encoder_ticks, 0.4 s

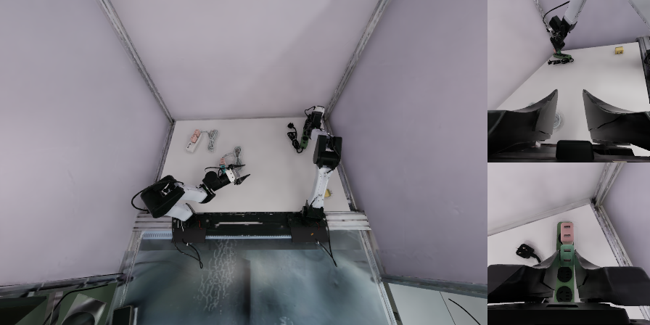R joints -10 132 92 10 8 6, 609 -428 74, 84 -28 -46, -33 -94 -2, 26. L joints -47 83 14 72 17 17, 224 9 169, 44 -90 7, -84 -44 -31, 47. Camera -190 -9 958, 50 3 -86, 0 -100 -4
1934,3544,3100,2161,2139,2115,26,1509,2990,2210,2870,2236,2243,47

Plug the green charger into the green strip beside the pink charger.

1934,3515,3127,2089,2136,2118,60,1509,2990,2210,2870,2236,2243,48
